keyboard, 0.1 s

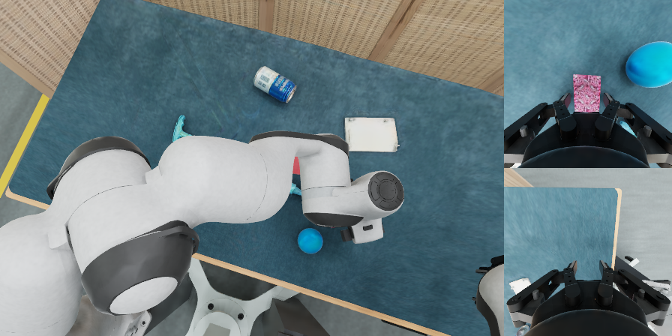R 472 703 -80, 0 100 -1, -29 -1 -96, 48. L 233 887 97, 0 100 1, -98 0 -22, 68. Camera 905, 0 97 23, 100 0 0

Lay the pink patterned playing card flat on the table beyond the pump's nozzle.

L> a1 r3 z2
